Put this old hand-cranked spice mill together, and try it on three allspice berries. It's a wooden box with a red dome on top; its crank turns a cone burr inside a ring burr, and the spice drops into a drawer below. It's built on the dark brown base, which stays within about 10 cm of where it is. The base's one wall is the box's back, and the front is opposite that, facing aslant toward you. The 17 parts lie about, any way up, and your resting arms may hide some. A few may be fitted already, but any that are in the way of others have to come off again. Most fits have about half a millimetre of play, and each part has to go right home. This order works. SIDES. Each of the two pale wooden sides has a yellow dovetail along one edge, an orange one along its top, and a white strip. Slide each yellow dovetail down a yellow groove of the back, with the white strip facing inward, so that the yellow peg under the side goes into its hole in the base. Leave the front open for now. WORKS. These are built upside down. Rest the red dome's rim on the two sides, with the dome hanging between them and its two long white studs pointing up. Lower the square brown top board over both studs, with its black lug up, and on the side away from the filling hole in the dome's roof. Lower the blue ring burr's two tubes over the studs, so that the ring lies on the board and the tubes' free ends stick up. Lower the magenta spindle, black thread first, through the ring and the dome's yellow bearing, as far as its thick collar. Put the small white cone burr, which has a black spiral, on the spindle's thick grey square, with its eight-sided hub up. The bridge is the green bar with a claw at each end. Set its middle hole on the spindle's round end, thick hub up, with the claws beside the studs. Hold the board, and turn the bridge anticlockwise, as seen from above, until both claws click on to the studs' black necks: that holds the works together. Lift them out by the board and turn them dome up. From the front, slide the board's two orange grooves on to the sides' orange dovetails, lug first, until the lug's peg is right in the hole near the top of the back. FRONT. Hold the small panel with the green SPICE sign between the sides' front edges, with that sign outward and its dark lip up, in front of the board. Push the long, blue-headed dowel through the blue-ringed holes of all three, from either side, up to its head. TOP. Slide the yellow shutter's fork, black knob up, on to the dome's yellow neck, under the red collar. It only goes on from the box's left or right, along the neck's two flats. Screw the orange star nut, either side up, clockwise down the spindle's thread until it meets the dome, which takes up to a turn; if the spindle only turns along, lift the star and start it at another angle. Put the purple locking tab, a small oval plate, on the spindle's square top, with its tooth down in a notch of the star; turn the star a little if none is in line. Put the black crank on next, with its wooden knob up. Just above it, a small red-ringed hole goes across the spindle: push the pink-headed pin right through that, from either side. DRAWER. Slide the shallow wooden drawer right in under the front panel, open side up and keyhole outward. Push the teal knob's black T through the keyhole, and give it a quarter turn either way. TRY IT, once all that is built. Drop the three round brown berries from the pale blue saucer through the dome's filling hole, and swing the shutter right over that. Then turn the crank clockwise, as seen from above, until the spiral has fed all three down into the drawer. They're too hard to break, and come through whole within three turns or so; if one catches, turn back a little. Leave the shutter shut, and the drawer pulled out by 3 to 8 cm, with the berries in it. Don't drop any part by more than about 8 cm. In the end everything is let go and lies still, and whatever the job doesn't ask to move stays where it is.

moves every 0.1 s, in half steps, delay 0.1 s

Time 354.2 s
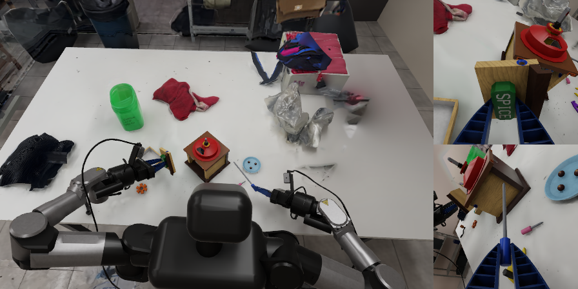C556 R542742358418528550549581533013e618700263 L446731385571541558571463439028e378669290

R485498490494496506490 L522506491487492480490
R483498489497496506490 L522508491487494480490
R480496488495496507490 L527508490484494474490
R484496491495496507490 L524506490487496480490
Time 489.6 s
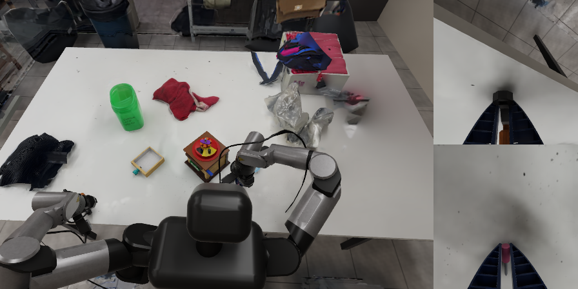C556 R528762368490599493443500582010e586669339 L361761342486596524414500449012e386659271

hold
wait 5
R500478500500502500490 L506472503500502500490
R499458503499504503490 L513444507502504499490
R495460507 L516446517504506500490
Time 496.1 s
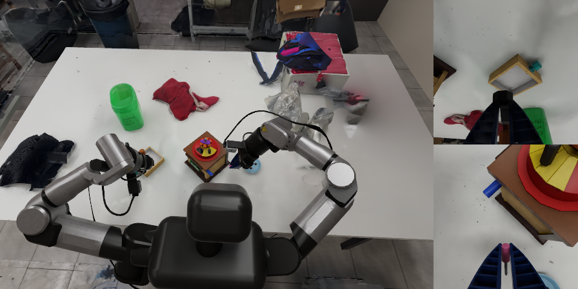C556 R518734378448585494499506600010e594667332 L428722373500593536401504488012e379673308

R499490507497506504490 L528486515502504499490
R499490507497506504490 L528486515504504500490
R497490504496506505490 L528486515504504500490
R496490505497506506490 L525486514
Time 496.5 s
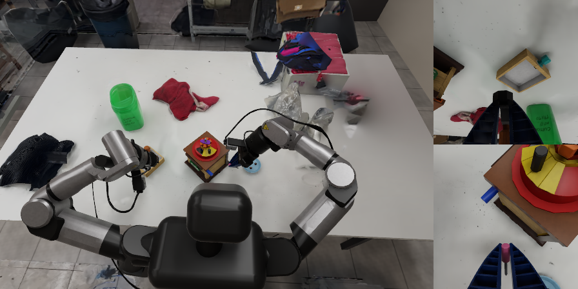C556 R517732379445583494503509600010e594667332 L433720376501593537401505490012e381671312

R496490505497506504490 L525486514502504499490
R496490505497506504490 L524488512
R496488505498504505490 L524490512503504501490
R497488506497504506490 L525488514
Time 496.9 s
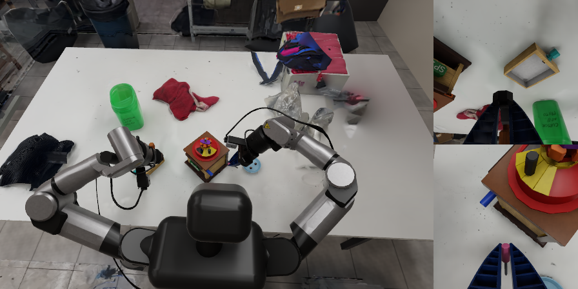C556 R516731380442582494507511599010e595667332 L438718378502592538400505493012e384670316

R497488506497506506490 L525488514503504501490
R496490505496506505490 L525488514
R496490505496506505490 L526488515503504501490
R496490505497506504490 L528486515
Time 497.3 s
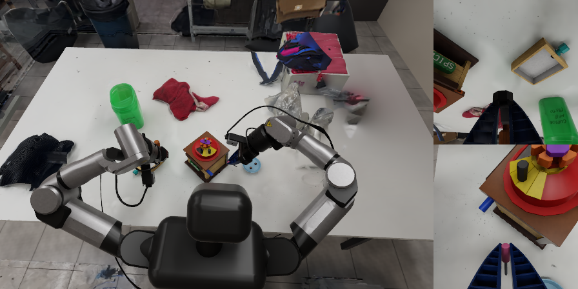C556 R516730381440580495510514599010e595667332 L442717380502592539400504495012e387668320

R495490503498506505490 L527488513502504499490
R496488505498504505490 L523490513
R497490504496504505490 L523490513503504501490
R496490505496506505490 L527488513503504501490e519482510
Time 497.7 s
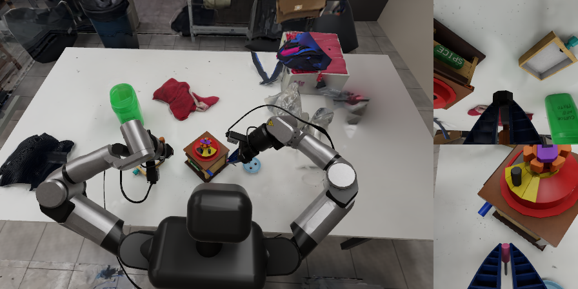C556 R515728382437578495513516598010e595668331 L447715382503592539400505497012e390666324

R495490503496506505490 L527488513503504501490e519480510
R494488506497504506490 L527488513503504501490
R497488506497504506490 L527488513502504499490
R496490505496506505490 L528488515502504499490
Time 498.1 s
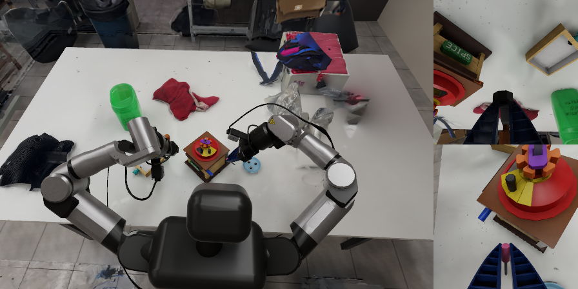C556 R514727383434575495516520597010e595668332 L453713385504592540400504500012e394663327

R495490503496506505490 L528488515503504501490
R496490505497504506490 L524490512503504501490
R496490505497504506490 L523490513503504501490
R496490505496504505490 L525490514503504501490e517486507
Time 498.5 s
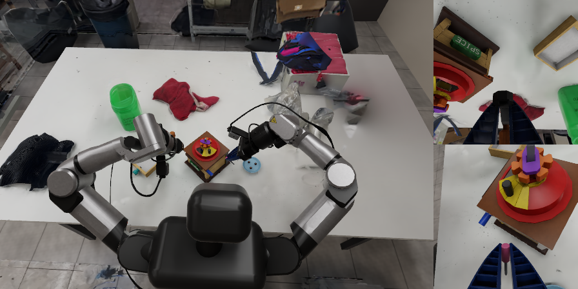C556 R514725383432573495519524595010e595669332 L458711387505591541400504503012e398662330

R496490505496504505490 L527490513503506501490e520484508
R496490505496504505490 L527488513
R495490503496506505490 L527490513502504499490
R495488503496506505490 L529490512504504498490
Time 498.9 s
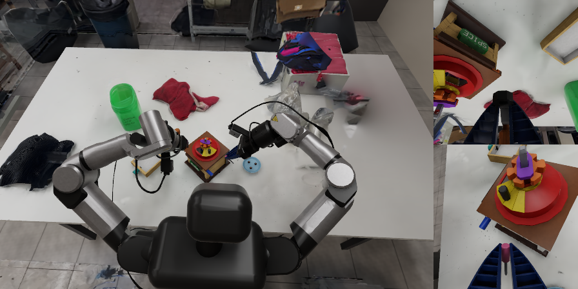C556 R513724384429571495522528594010e595669332 L463710390505591541400503506012e402660333

R496488505497504506490 L530490514504504500490
R497490504497504506490 L525490514
R497492504496504505490 L524490512502504499490
R496490505496504505490 L525490514503506501490
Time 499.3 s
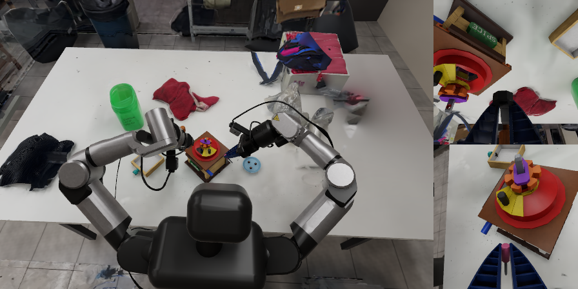C556 R512723385427568496523531592010e595669332 L467709392506590543400503508012e405659335

R496488505496504505490 L530490514503506501490
R495488503496504505490 L530490514503506501490
R496488505497504506490 L528490515
R496490505497504506490 L528490515504504498490
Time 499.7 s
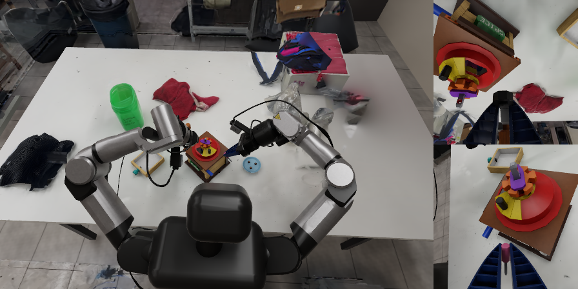C556 R511721386425566496526535590010e595670332 L473707395507590543401503512012e410659338

R496490505494506506490 L528490515504506500490
R496490505496506505490 L524490512
R496490505496504505490 L526492511503504501490
R496490505497504506490 L527494513503506501490
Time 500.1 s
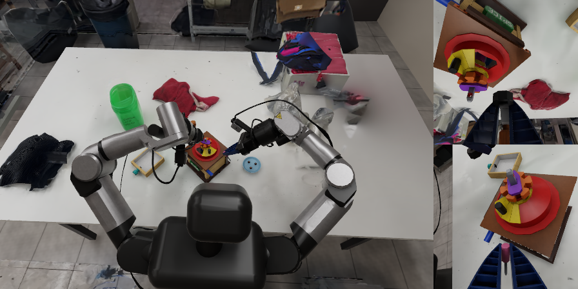C556 R511720387423564496527538588010e595670332 L477706397509589544401502514012e413658340

R496490505497504506490 L530494514504506500490
R496490505496504505490 L527494513504506500490
R496488505496504505490 L524494512503506501490
R496490502496502505490 L522494511
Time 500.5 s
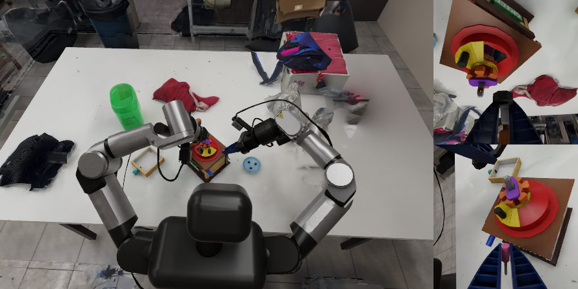C556 R510718388420560497529543586010e595671333 L483705399510589545402501519012e418658342

R496492502496502505490 L521494509504504498490
R496492502497502504490 L518496509
R496492502497502504490 L517496507503504501490
R497492504 L517496507
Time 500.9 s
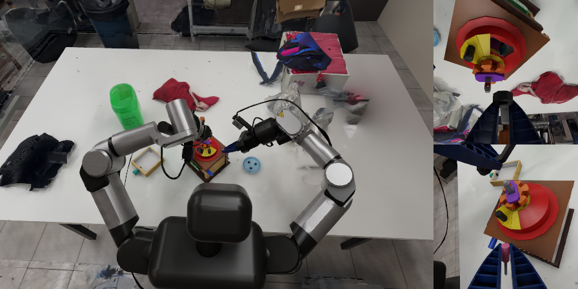C556 R509717388419559496529545584010e595671333 L486705401511588546402501521012e420658343

R497492504497504504490 L514498506
R496490502496504505490 L513500507502504499490
R496492502496502505490 L512502505
R497492504 L510502506
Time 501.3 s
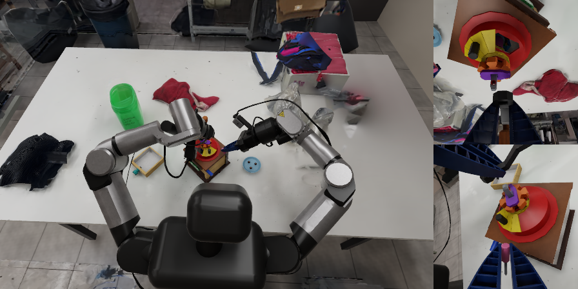C556 R509716389418557497530548582010e595672333 L489705402512588546403501523012e422658344

R496492502497502504490 L510502506503502501490
R496490502 L509502504e505494497
R498492501497502504490 L511504503
R496492502497502504490 L511502503502504499490
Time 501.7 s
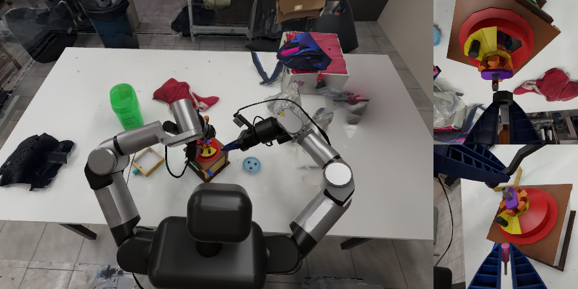C556 R508715389417555497530550581010e595672334 L490706403512587547403500524012e423658344

R497492504497504504490 L511502503
R497492504497504504490 L509502504
R498492501497502504490 L509502504503502501490
R498492501497502504490 L509502504
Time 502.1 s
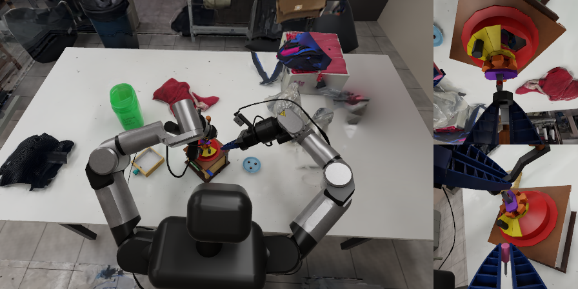C556 R508714389416554497531553579010e595672333 L492706403513587548403500525012e424658344

R497492504497502504490 L511502503
R499494503 L508502502
R498494501 L504500503
R499496498
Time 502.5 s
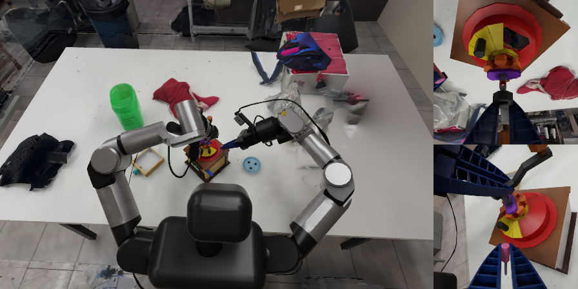C556 R508714390415552498531554578010e595673334 L493707404512587548403499526012e425658344

R499496498
R499496498
R499494498
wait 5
L502502499
L502506499
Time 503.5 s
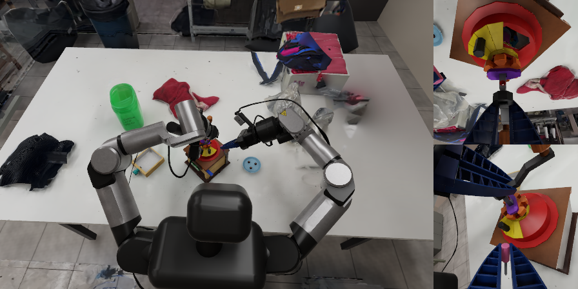C556 R508713390415552498531554578010e595673333 L493707404513587548403500526012e425658345

L500508500
L500510500
L499510498
L497510499
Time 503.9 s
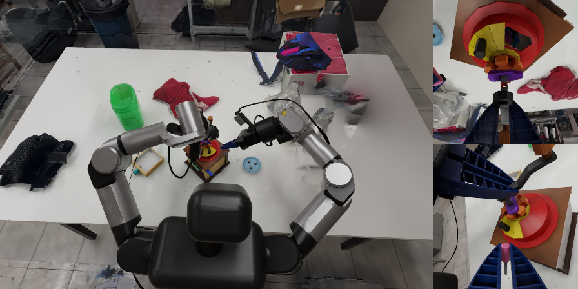C556 R508713390415552498531554578010e595673333 L493708404513587548403500526012e425658345

L497510499
L497512499
L497512499
L499510498
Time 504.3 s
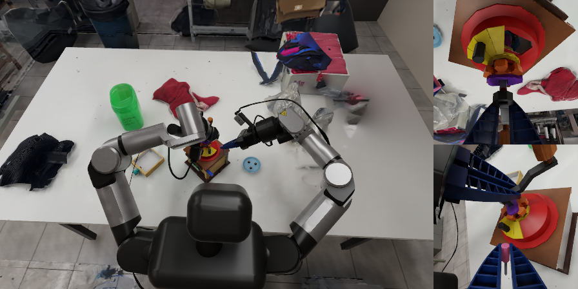C556 R508713390415552498531554578010e595673333 L493710404513587548403500526012e425659345

L498510501
L498510501
L497510499
L499510498
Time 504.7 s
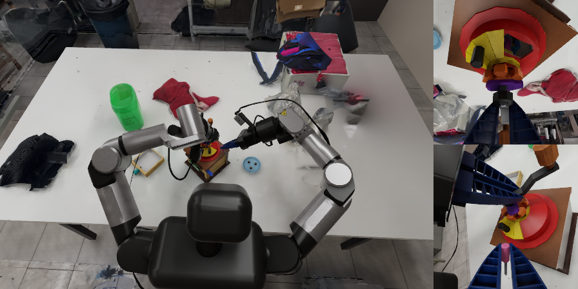C556 R508713390415552498531554578010e595673333 L493711404513587548403500526012e424660345

L499510498
L497512499
L497510499
L497506499
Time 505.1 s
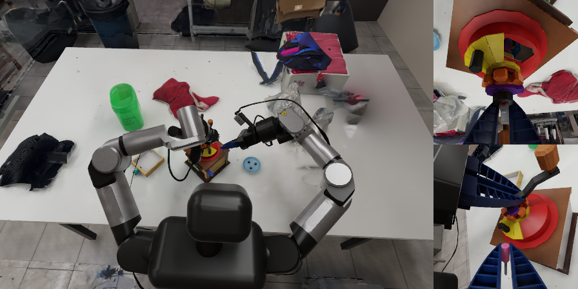C556 R508713390415552498531554578010e595673333 L493713404513587548403500526012e424660346

hold
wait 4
L500500500500498500514
L500500500500498500509
L500502500500500500506
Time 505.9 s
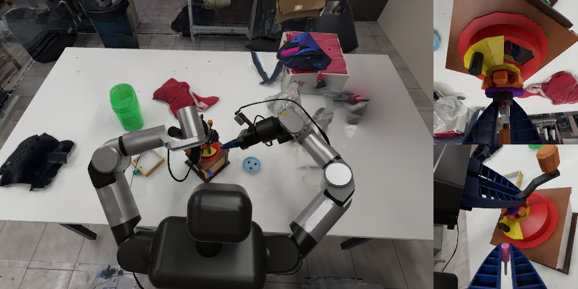C556 R508713390415552498531554578010e595673333 L493713404513587548403500525017e424660346

hold
hold
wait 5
R498496501509496500490 L499488494
R496490500518492500490 L496478488501500497500
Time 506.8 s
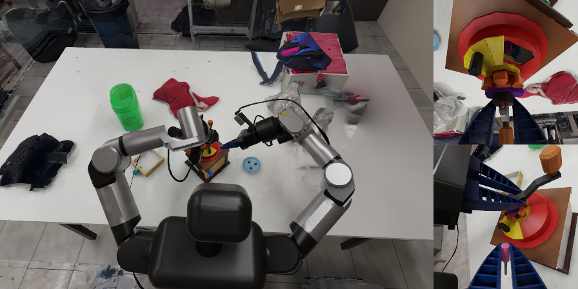C556 R508713390415552498530553579010e595672333 L493713404513587548403500525020e424660345

R494488501521490498490 L497472486
R496492500514494497490 L497482490
R496492500517492498490 L498480492499500494500
R495490498523488497490 L494476489497498490500
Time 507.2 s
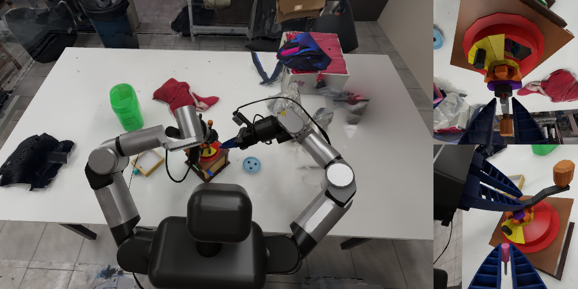C556 R507711390415553499527545585010e595672333 L493710402514586549403501526020e423659344

R493488499521490498490 L495476491498498492500
R491488500525488496490 L496476493499498489500
R491488500529484496490 L494474494498496483500
R487486498532482497490 L492476498497494477500
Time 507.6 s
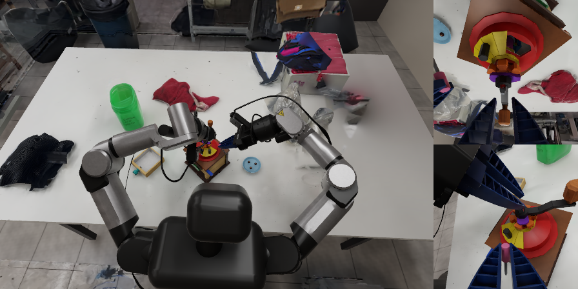C556 R505709389417555501518527595010e596670332 L491705401520586548403509524020e418658342

R486490499534484496490 L491484500494494476500
R485490497533484494490 L488488502494494476500
R484490495531482495490 L488490502494494476500
R485490497531482495490e499506503 L488492502494494476500e462526493
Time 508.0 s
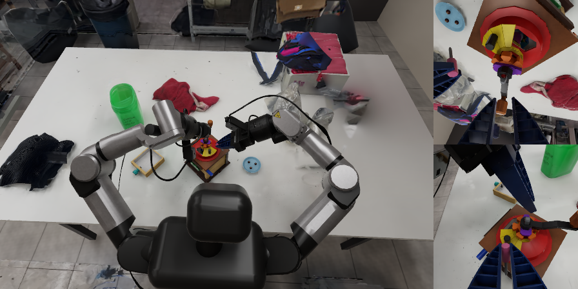C556 R502707388418558504507503600010e596669331 L490702401532583546405526519020e411661340

R485494497533482494490e500508504 L488492504491494475500e464528492
R481496494531480495491 L487494505491494475500
R481498494530480493490 L485494506491494475500
R482498496530482493490 L484498504492494477500
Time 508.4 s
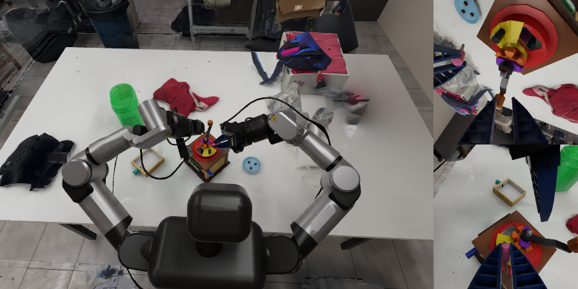C556 R500705388421560507493480598010e596669332 L487700402545578543411543514020e403665338

R479494495530480493490 L484498504491494478500
R481496494530480493490 L484500504490494476500
R481496494530480493490 L483498507490494476500
R481498494531480490490 L480500506488494477500
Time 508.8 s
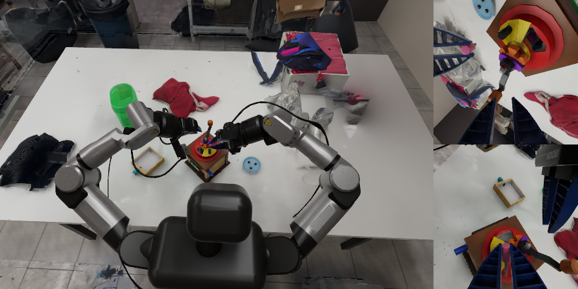C556 R496705387423563509478460589010e595668332 L484700402556573540419558507020e397669334

R480498497531480490490 L483498507488496477500
R481498494530478493490e494508510 L483500507488496477500
R482500496529478491490e496510509 L483502507488494477500
R484506495528478492490 L483504507488494477500
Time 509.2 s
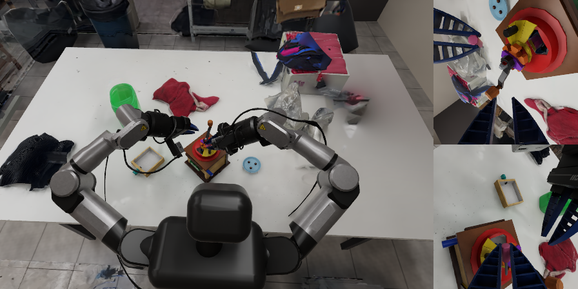C556 R493704386425565513462443573010e593668333 L482700403566566536430571499020e393673332

R484506495528478492490 L483504507488496477500
R485508497527478490490 L483504507486498478500e486530496
R484508495527480490490 L483504507487496480500e487530498
R489504497518488495490 L491504505491498487500
